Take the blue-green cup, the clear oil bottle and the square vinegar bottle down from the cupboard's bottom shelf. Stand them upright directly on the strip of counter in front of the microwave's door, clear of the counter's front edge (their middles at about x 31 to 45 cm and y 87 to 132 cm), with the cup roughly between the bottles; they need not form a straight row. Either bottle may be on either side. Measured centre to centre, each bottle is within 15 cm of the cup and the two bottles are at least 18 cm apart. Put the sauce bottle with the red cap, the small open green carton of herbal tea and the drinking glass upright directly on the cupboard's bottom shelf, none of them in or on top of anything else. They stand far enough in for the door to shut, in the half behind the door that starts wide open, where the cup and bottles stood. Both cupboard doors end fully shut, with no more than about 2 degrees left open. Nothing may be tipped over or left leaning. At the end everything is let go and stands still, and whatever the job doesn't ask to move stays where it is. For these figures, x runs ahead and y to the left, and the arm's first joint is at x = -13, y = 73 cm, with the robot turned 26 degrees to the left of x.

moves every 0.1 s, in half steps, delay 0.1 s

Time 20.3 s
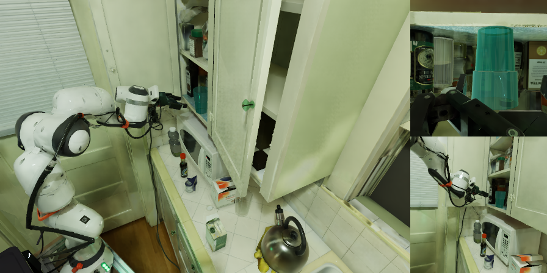C536 R478639518585534541457499590088e393593381

R504504509
R502504508
R500502504
hold
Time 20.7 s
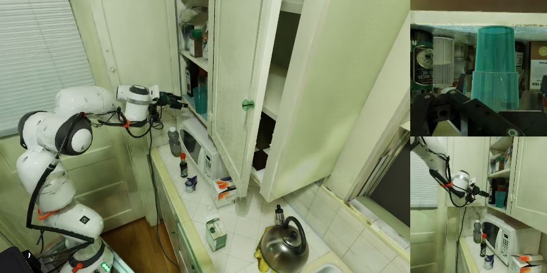C536 R479640519585534540458500591088e394594383

hold
R499498497
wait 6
R517506511
R534514525
R550522534
R560530544
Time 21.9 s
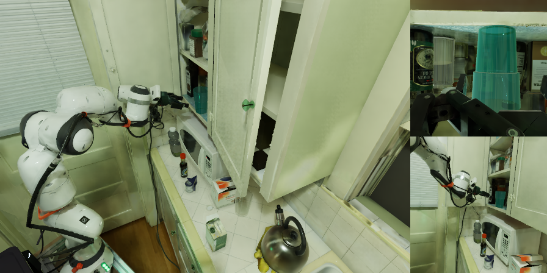C536 R482641520586534539459500591088e395594385

R561528547
R560524549
R560518549501492498500
R557512547501492498500
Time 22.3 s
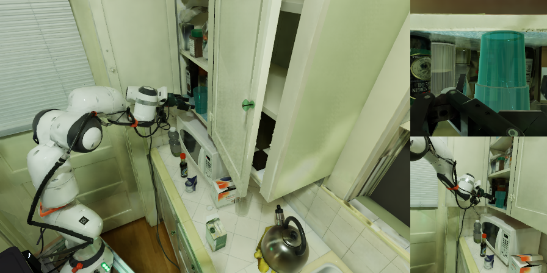C536 R489645523586535537461500592088e398596390

R542508541501492498500
R536504538499492497500
R530504537499492497500
R529504534499492497500
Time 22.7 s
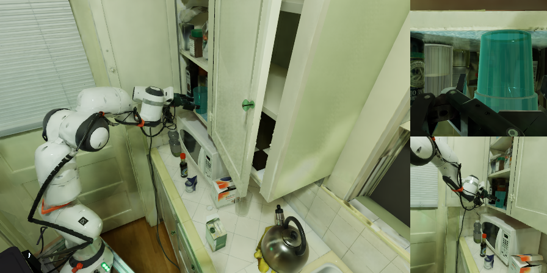C536 R496646526586535537461499592088e402599395

R527504530499492497500
R523506529499492497500
R521506528499490497500
R521504528499490497500
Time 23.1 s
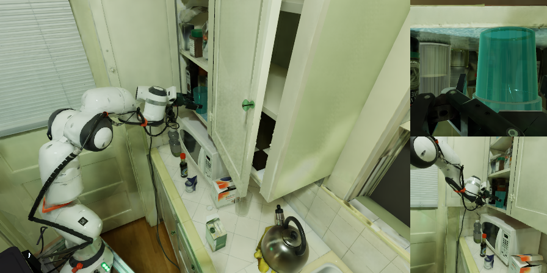C536 R499646528586535537461500592088e404600397

R518504521499492497500
R515504515499492497500
R510504515499492497500
R506504515499492497500
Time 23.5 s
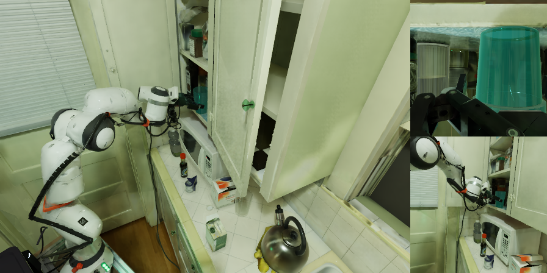C536 R501647528586535537461500592088e405601398

R506502515499492497500
R503502515499492497500
R503502515499492497500
R503502515499492497500
R504502514499492497500
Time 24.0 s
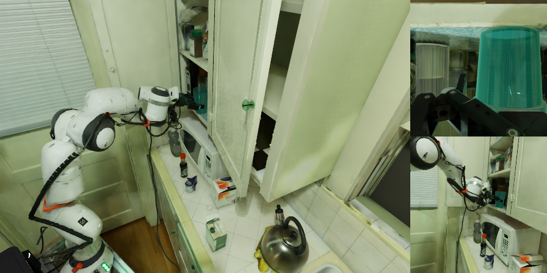C536 R501647529586535538459500591088e405601398

R504502509
R502500505
hold
R496498503
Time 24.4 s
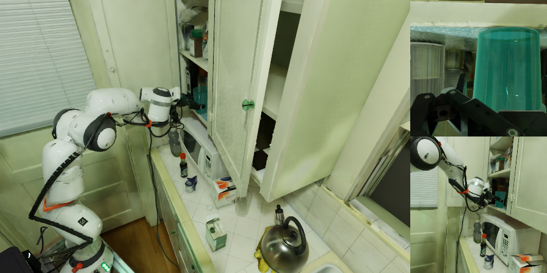C536 R502647530585534540457501590088e405601398

hold
hold
hold
hold
hold
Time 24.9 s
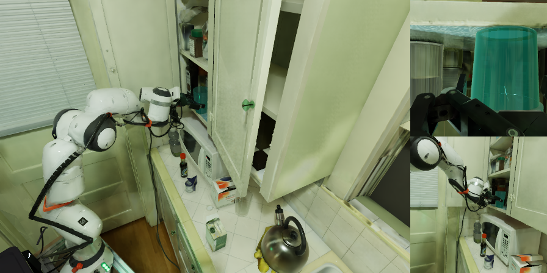C536 R501647530585534540457500590088e405601398

hold
hold
R501500498500502500460
R501500498502502501460
R501500498500502500460
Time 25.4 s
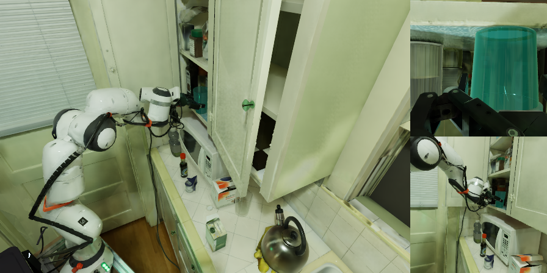C536 R501647530585534540457500590074e405601399

R501500498502502501460
R499500497502502501460
R499500497502502501460
R499490497
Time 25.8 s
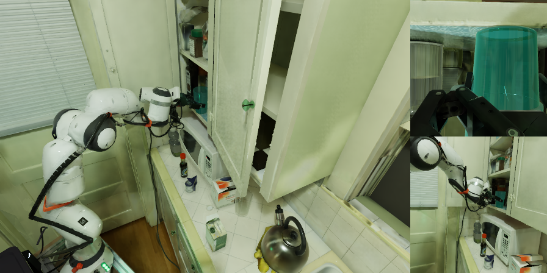C536 R501647530585534540457500590074e405601399

R499482497
R499474497
R499468497
R498474495
R497482494
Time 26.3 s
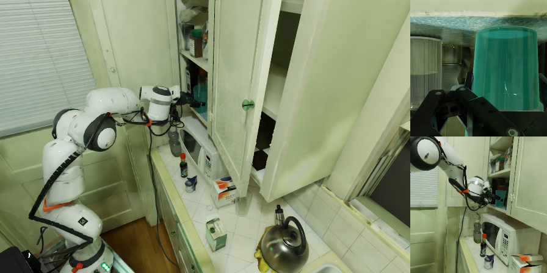C536 R502644531585533541457499590074e405601398

R497490494
R496494491
R496494491
R498494492
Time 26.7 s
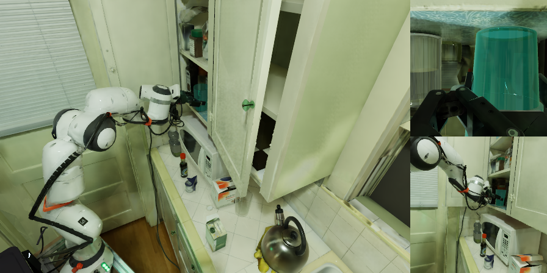C536 R502643531585534541457499590074e405601398

R497496494
R498498495
R497502496
R497504496
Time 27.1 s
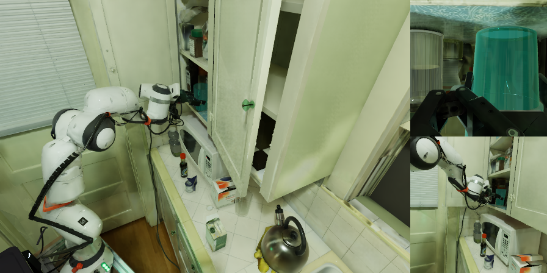C536 R502642531585534540457500590074e405601398

R496504498
R496504498
R497504496
R499504497
R500502496
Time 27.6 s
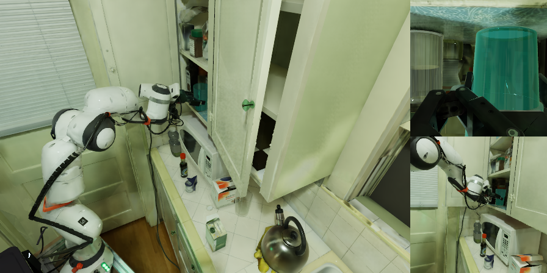C536 R501643531585534540458500591074e405601398

hold
hold
hold
hold
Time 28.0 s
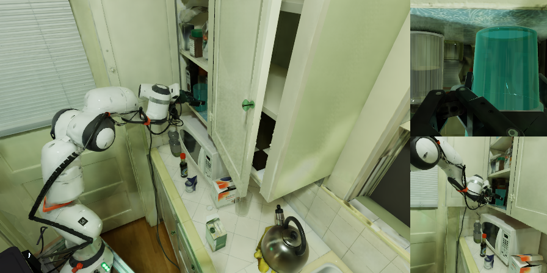C536 R501643530585534540458500591074e405601397

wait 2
R480500487500498500490
R455498473500496500490
R431500464500494500490
R412500457501492498490
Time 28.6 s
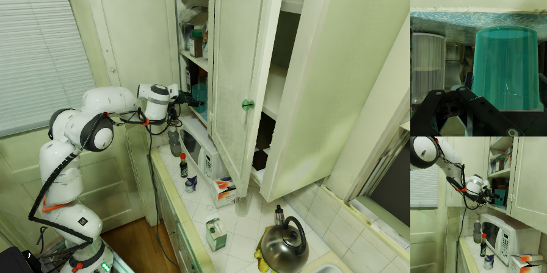C536 R497643528584535540457500590074e403599395

R407512454501494498490
R407524454
R427524463
R437538470
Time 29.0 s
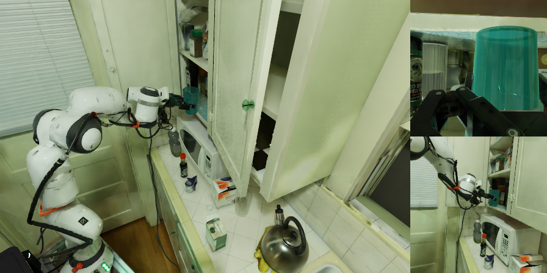C536 R484646522583536542454501589074e397595388

R444550474
R443564478
R456550485
R458552489
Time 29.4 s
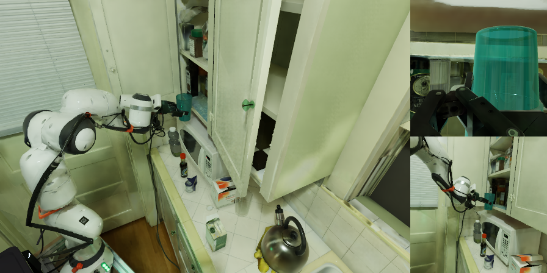C536 R477654519583537542455501589074e395594385

R461554492
R458566493
R465552497
R464556499504500497490
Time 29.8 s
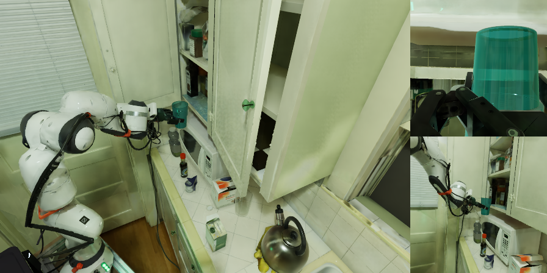C536 R471664516583537541455501589074e394594385

R463560501
R461570501504502497490
R469558506
R469564506504502497490
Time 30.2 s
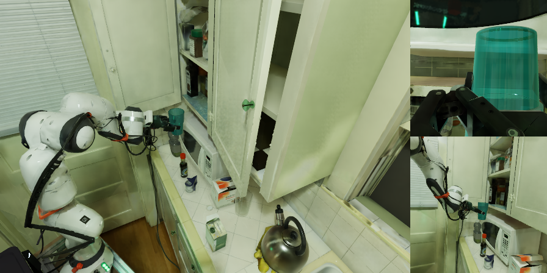C536 R465675513584537539457502590074e393594386

R471568507506502497490
R467578507506502497490
R474564511
R475568516504502497490
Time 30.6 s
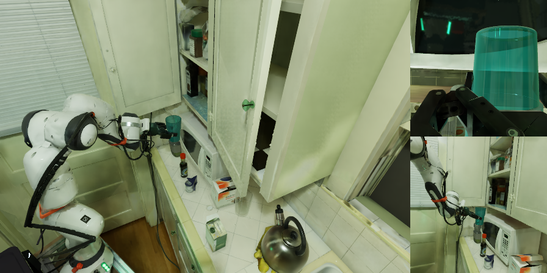C536 R461686511585537537459502591074e393596390

R480572521504504497490
R479584523505506498490
R482572524505504498490
R487576525506506497490
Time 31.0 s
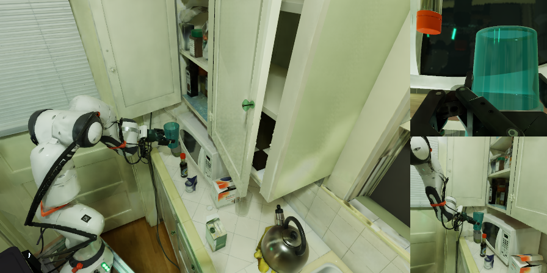C536 R458695510586537534462502593074e394598395

R493580526506508497490
R496588528506510497490
R498572533506506497490
R501576537505508498490
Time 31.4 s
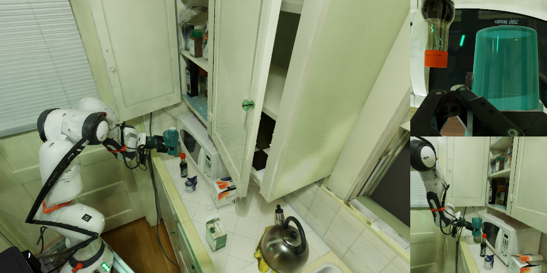C536 R457707508589536529468503595074e396601402

R502582538507508499490
R502574538507508499490
R503584540505508498490
R501584544505506498490
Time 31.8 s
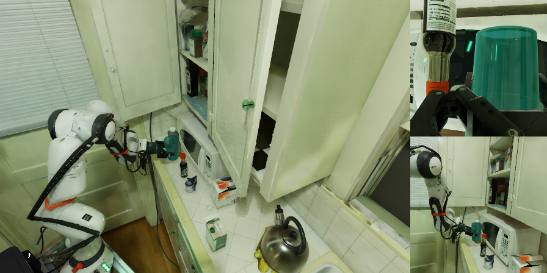C536 R458719508590536524473503596074e398607411

R499570543505504498490
R499564543505500498490
R500556541507498499490
R501546539508498498490
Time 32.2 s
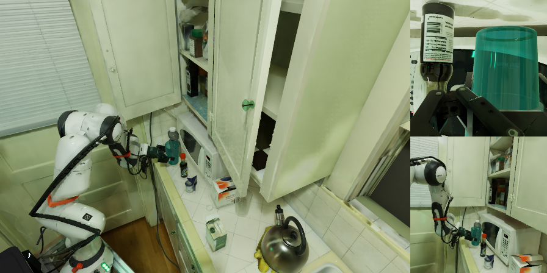C536 R457728509591536522475503597074e400613417

R502540538506496497490
R501536537506496497490
R501532537506496497490
R501524535506496497490
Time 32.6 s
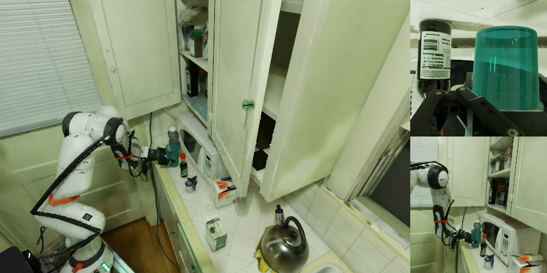C536 R457733509591536522476502597074e401616420

R501522532506496497490
R499522527506496497490
R499522522506496497490
R497522521506496497490
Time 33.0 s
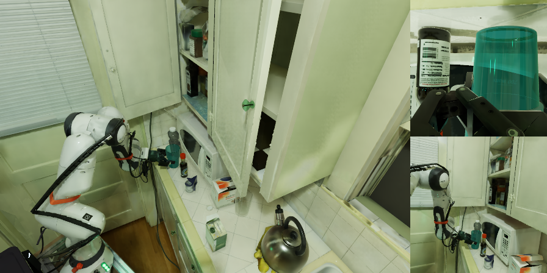C536 R457735509591536522476502597074e401617421

R499518522506496497490
R501514523506496497490
R500510525505494496490
R500508525505494496490
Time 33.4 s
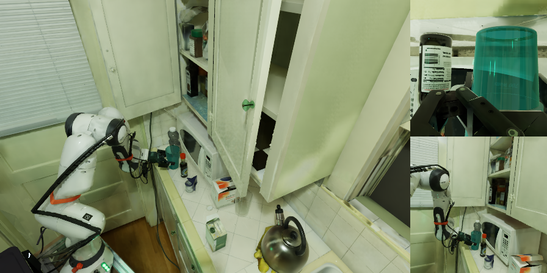C536 R457737509591536522476502597074e401618422

R500508525504496497490
R500508525505496498490
R501508523505496498490
R501508519
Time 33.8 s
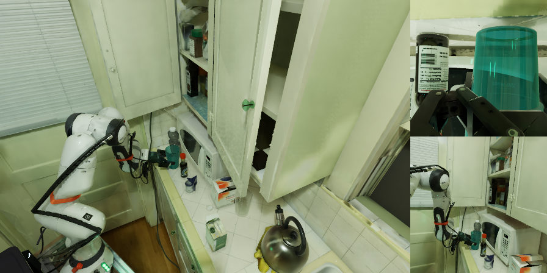C536 R457737510591535523475501597074e401618423

R500506512
R502504505
hold
hold
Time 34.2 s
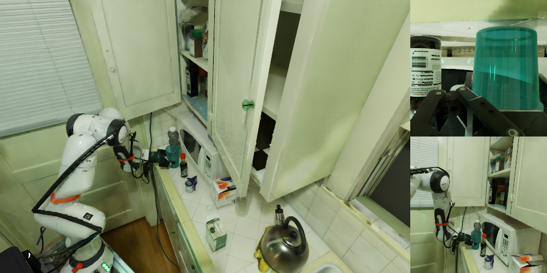C536 R457737512591534525474500597074e401620424

hold
hold
R499502497499500502515
R499500497499500502515
R499500497499500502515
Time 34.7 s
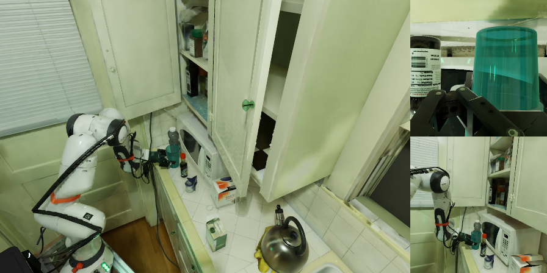C536 R457737512591534525474500597080e401620424

R499500497499500502508
R480492487
R459484475498498504500
R436478467
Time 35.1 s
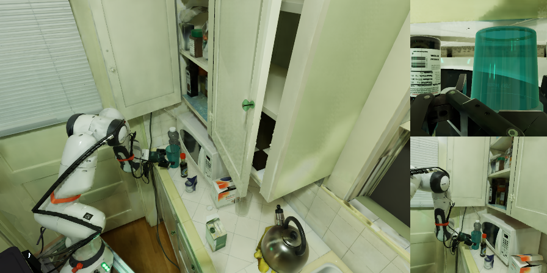C536 R456738513591534525473500596088e400619424

R418472462498496504500
R415462456498496504500
R418456451498496504500
R441440429498496504465
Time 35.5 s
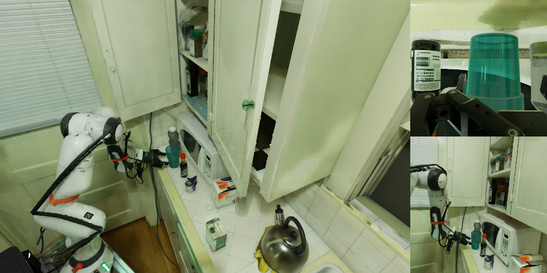C536 R444736511588537529469500595088e397615420

R463426409498494504465
R493416391497492505468
R511414379497490505479
R523412374496488507489
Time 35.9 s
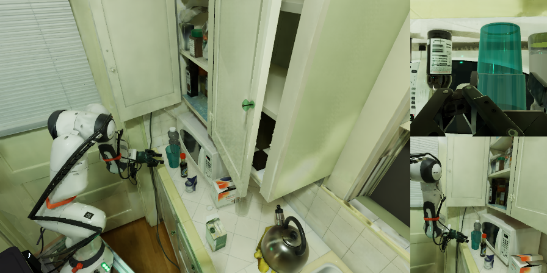C536 R440728501587539532465500594053e394606410

R530412373497486505500
R529418379497486505500
R525422386496486503500
R519432403496486503500
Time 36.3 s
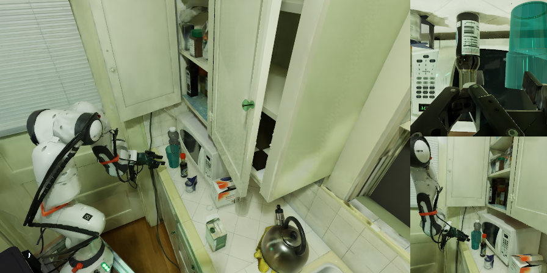C536 R445719489583542536461499592052e392597394

R513440418496488500500
R507456440496492498500
R503470461496494498500
R502482476496496498500
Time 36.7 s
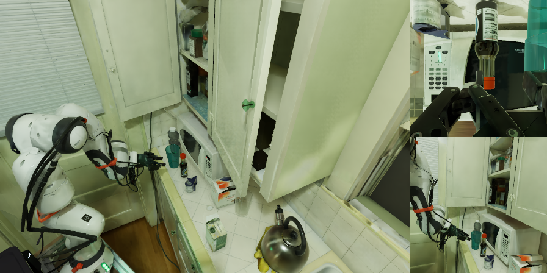C536 R447713479581543540457498590052e389593380

R502488483
R505490487
R505490487
R506490489
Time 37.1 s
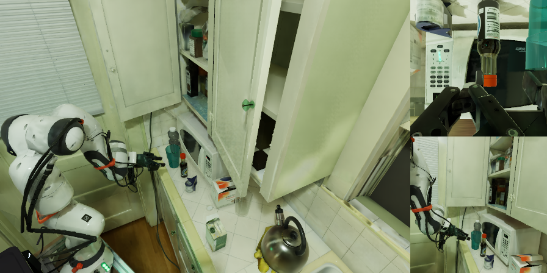C536 R446712478581543540456499590052e388592378

R502492492
R500494496
hold
hold
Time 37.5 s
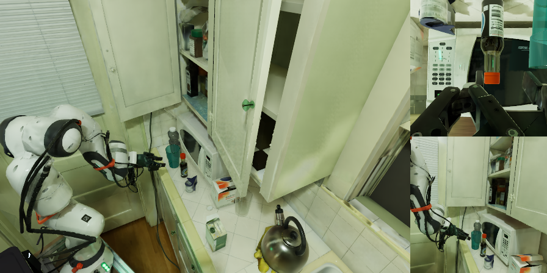C536 R447710476581543540456500590052e387592376

hold
R498502504
hold
hold
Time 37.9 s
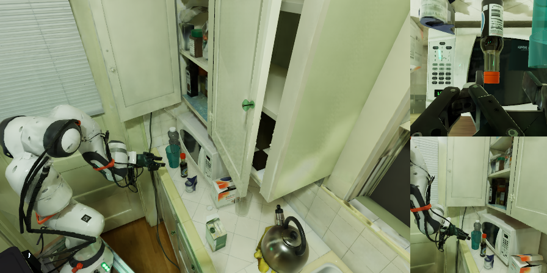C536 R447710476581543540455500589052e387592376

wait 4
R517510514501500498500
R536516526502500496500
R553522536503500495500
R566528543505502496500
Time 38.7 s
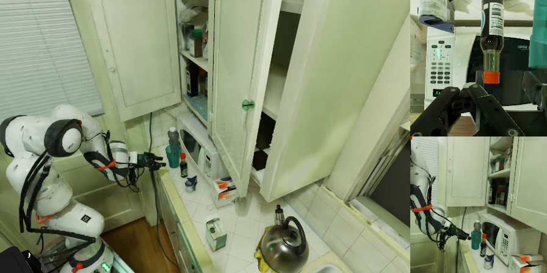C536 R449711477581542541454501589052e388592377

R574532545506504494500
R575532546506504494500
R571532545506504494500
R565530544505502496500
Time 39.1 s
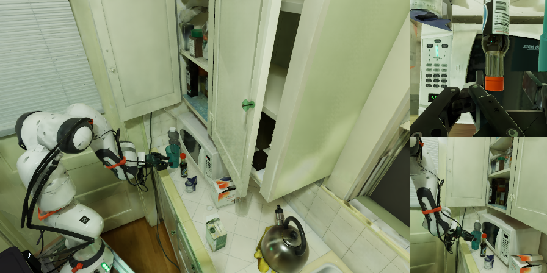C536 R458714482582540541454501589052e393594385

R559526541505502496500
R554522539505502496500
R540516531504502497500
R537514529
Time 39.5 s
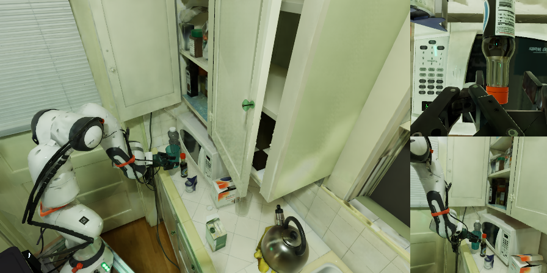C536 R465717486582539541454501589052e397597391

R532512524
R531510523
R526510519
R523510520
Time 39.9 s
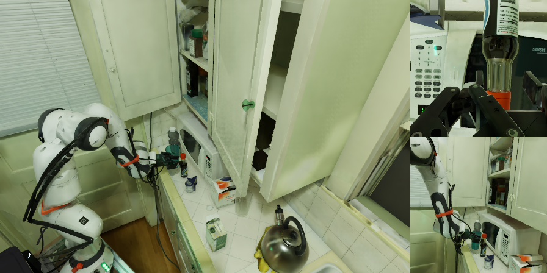C536 R469718488583539541455502589052e399598394

R522510519
R520510518
R518508512
R518506505
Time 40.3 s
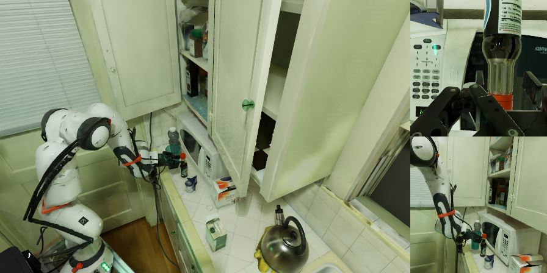C536 R472718489583538541455502589052e401599395

R513506505
R509504505
R505506507
R504506509
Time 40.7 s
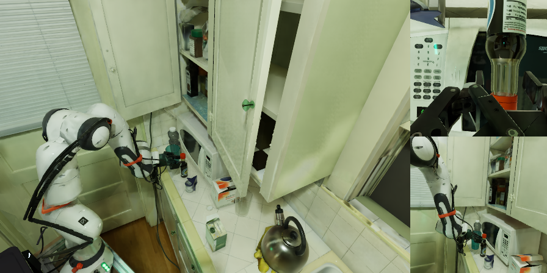C536 R473718489583538541455502589052e401599395

R504506509
R504506509
R503506506
R502506505
R499504506
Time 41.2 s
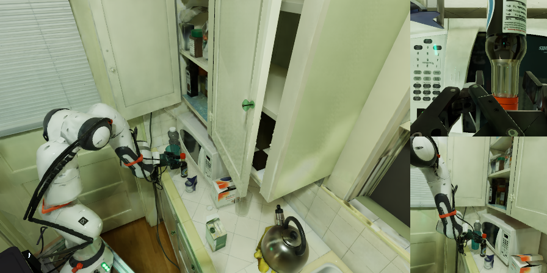C536 R474719489583538541455500589052e401599396

R497502505
R495500504
hold
hold
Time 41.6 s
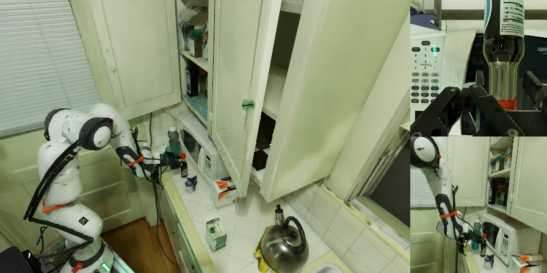C536 R473719490583538542455500589052e402600396

hold
hold
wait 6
R501498498501502498460
R501498498501502498460
